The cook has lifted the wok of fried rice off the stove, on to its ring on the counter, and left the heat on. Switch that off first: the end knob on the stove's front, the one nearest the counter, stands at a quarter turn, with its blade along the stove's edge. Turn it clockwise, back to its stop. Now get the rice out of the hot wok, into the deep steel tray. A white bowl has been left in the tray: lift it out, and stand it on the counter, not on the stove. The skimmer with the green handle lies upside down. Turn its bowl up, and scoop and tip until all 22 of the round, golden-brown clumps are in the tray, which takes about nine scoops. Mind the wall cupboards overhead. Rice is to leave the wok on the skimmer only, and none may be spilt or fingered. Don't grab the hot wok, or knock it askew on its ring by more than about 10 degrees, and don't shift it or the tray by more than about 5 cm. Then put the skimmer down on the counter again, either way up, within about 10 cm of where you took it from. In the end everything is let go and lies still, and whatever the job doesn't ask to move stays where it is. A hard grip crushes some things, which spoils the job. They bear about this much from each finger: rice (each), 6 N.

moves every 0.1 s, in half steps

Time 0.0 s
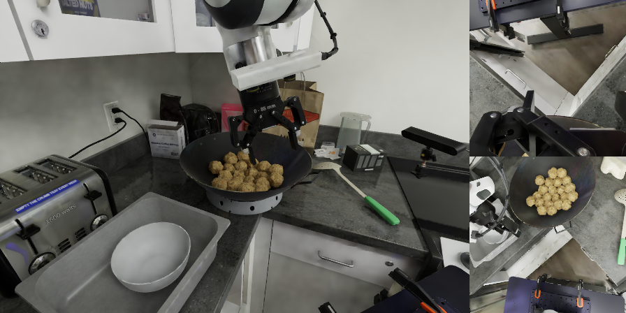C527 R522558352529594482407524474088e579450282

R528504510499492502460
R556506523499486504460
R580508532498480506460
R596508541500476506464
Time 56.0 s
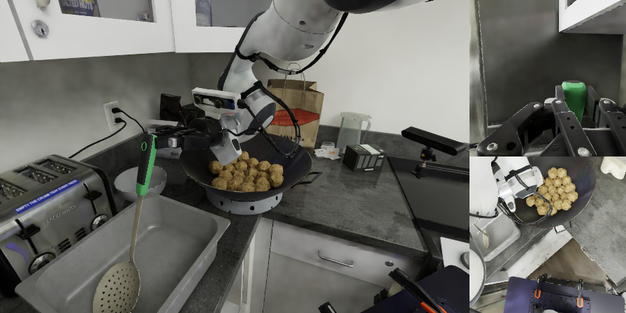C527 R460545348443480420419501558028e546481329

R495486503
R498490499
R501492496
R503494497
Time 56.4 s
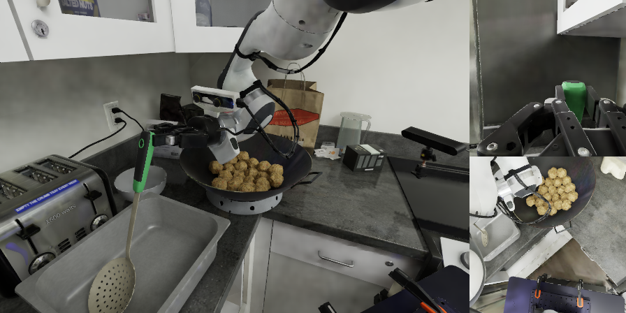C527 R459544348443479421419500559028e546480329

R505494497
R505494497
R505494497
R505494497
R505494497
R505496497
R505496497
R505498497
R505498497
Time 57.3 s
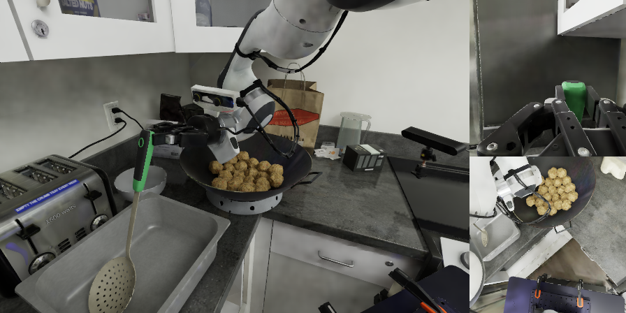C527 R460544348443479421419499559028e546480329

R504500499
hold
hold
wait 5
R517514520514500489490
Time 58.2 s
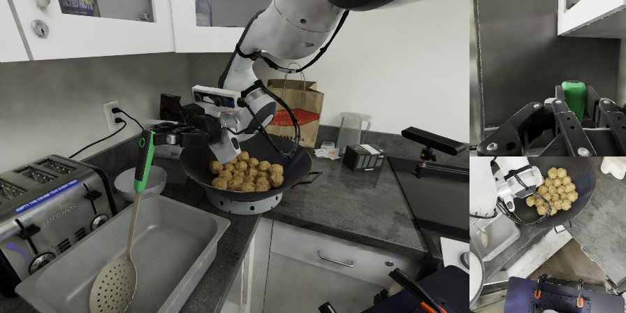C527 R460544348443479421419500559028e546480328

R534528541525500480490
R532528539525500480490
R533534545530500477490
R528544546533500474490
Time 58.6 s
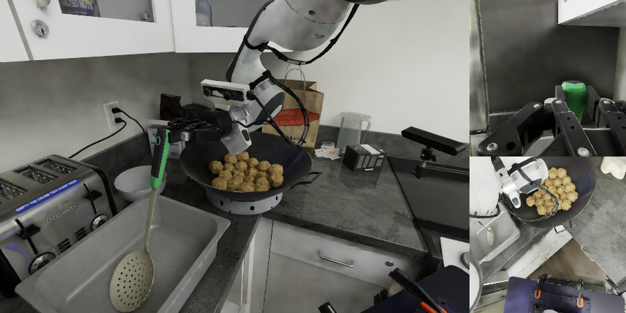C527 R466545353441489420420500560028e549478328

R530558553538498472490
R535564558541498468490
R536570563543498469490
R535574565543496467490
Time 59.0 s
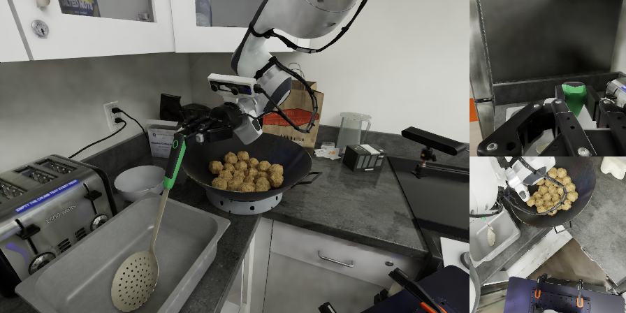C527 R473551361440509420420500560028e551476327

R533578564543496467490
R533580564543494467490
R531582565545494467490
R529586565545494467490
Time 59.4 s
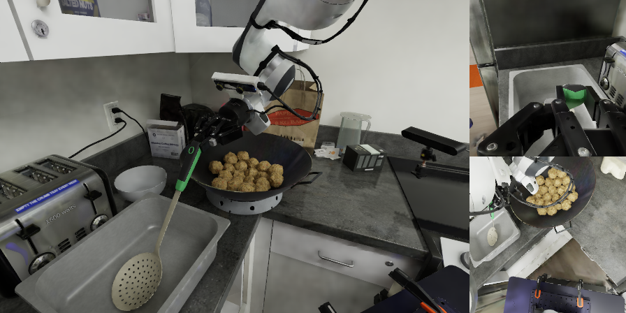C527 R479559369443530423420501560028e551475327

R527588564545494467490
R527588562545492469490
R526588560541490473490
R525586557539490474490
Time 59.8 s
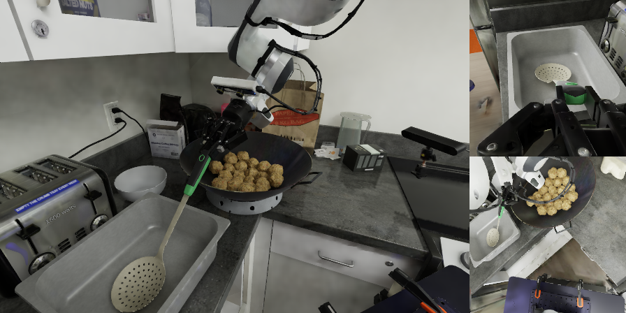C527 R483568377449550430420502560028e550475326

R522580552533490479490
R519576549530490482490
R514570544525492485490
R513566541522492488490
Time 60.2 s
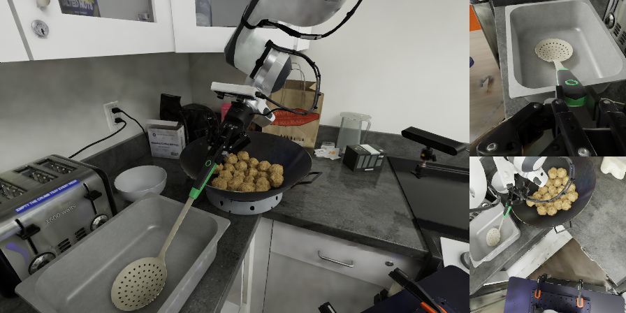C527 R486574381453559435420502559028e549475325

R507554533519492491490
R504544528517492492490
R501536525514492494490
R500532523512492493490
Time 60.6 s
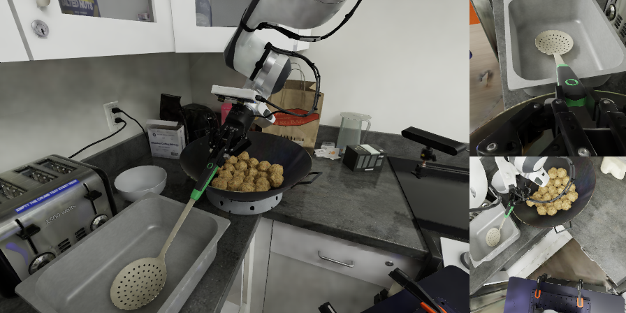C527 R487576382454561436420502559028e548476325

R500532523512492493518
R500532523512492493518
R499528518510492495518
R499520512507494498512
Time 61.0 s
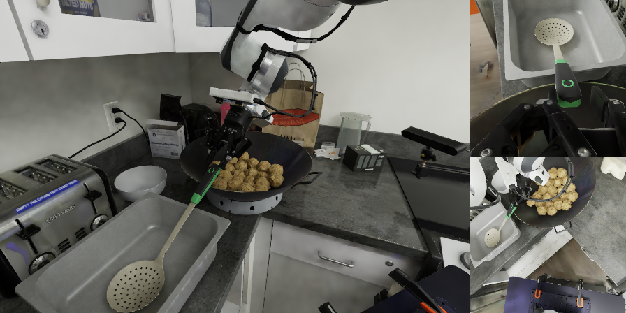C527 R486579384457565438418501557045e547477326

R500512506
R503504503
hold
R502494499
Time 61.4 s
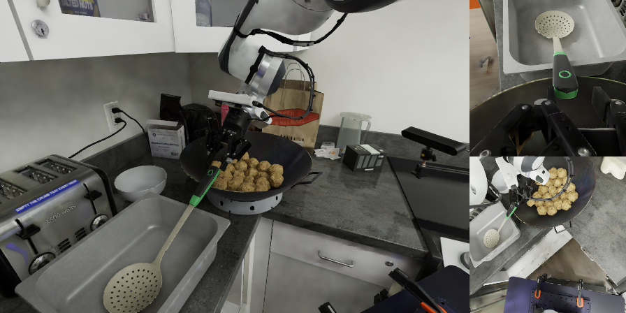C527 R487581385458566438417500556046e546478326

R501494498
R499494496
R499494496
R499494496
R484496470505500497500
R466498446511500493500
R456500429516502488500
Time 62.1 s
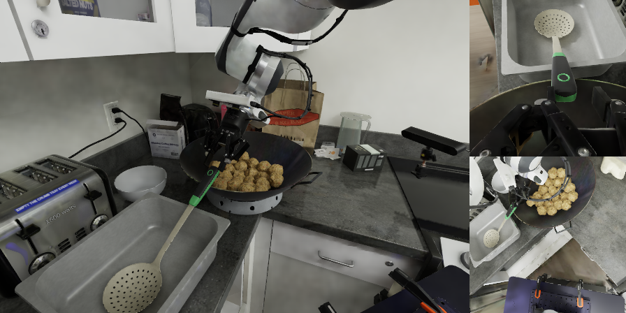C527 R484581383460569440417500555046e545477324

R450512414519502485500
R454524409524504482500
R462532411524506482500
R469542416519506485500
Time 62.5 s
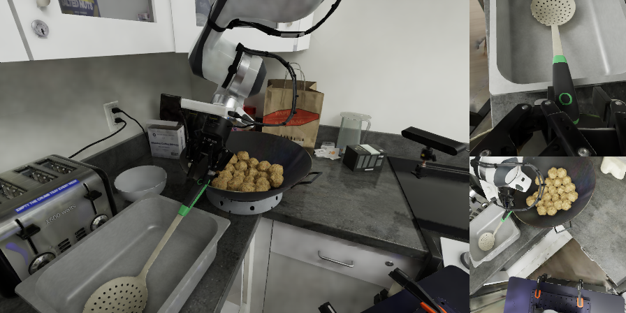C527 R475586372466578448416500554046e543472314

R472548419514506487500
R477550429511506491500
R489538447508506494500
R490534455504506495494
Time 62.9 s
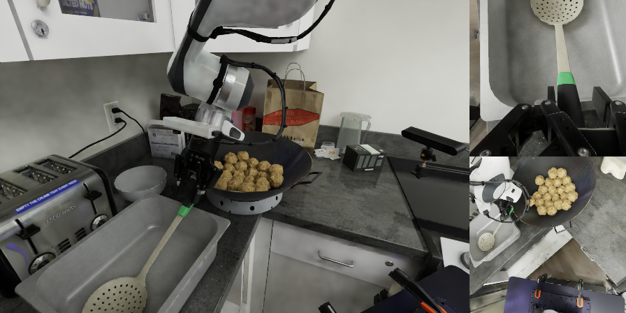C527 R470593363470583453416500554046e541470309

R490526462501508498494
R489524466500508500495
R486522469500508500500
R486520471499508502500
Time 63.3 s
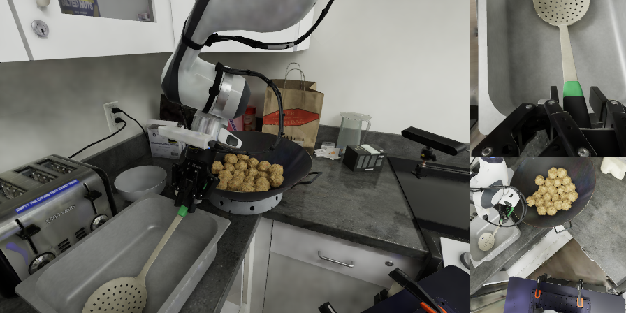C527 R469597359472584454415501553040e540470307

R485518475499510502500
R486518477499510502500
R487518480498508501500
R487518480498508501500
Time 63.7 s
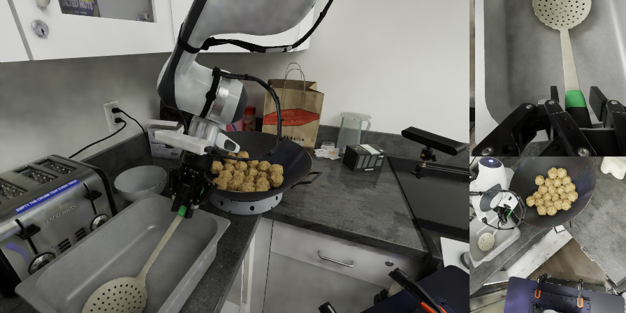C527 R468598357471584454415501553040e539470307

R487518481498508501500
R489516486499508502500
R491514489499508502500
R492512491499508502500
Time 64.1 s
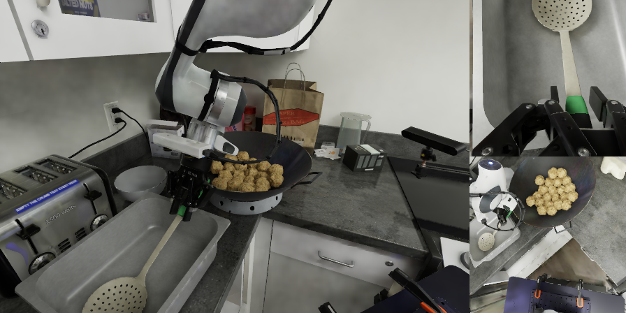C527 R467599356471584454416501554040e539471307

R493510494499508502500
R493510494499508502500
R495510494499508502500
R496508493498506499500
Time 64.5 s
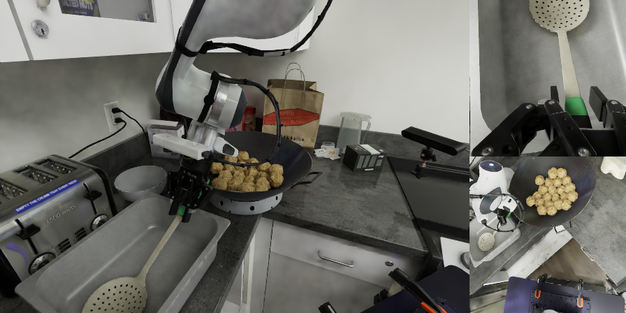C527 R467600355470584454417500555040e539471307

R497506495
R499502498
hold
hold
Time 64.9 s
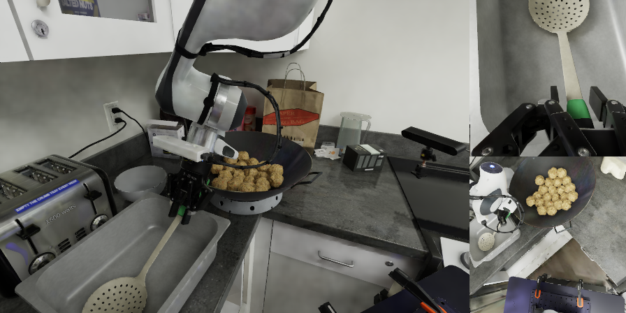C527 R466601355469584454417501556040e539471306

hold
R489510482498496506500
R481518467495492509500
R475526459495490511500
